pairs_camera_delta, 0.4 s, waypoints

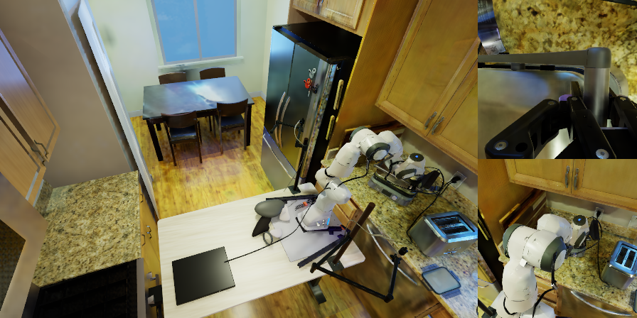R 1180 202 1622, 43 63 65, -70 69 -20, 20. Camera 1411, 0 -74 -67

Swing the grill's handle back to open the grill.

position x=-39 y=-13 z=-16 rotation rx=+1.6 ry=+0.5 rz=+2.7 grip=-20
